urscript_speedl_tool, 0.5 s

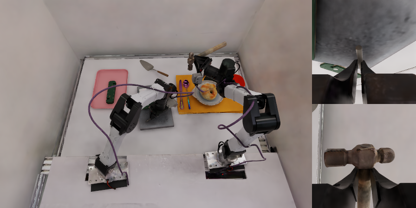R 195 683 651, -80 6 59, -1 -100 9, 20. L -35 907 419, -13 99 -7, 56 1 -83, 8. Camera 954, -2 87 49, 100 2 0

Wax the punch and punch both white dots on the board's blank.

speedl(in_tool([0.000, 0.000, 0.000, 0.00, 0.00, 0.00]), a=5) # right
rq_move(255) # right
speedl(in_tool([-0.003, -0.037, -0.104, 0.02, 0.65, 0.02]), a=5) # left
rq_move(255) # left
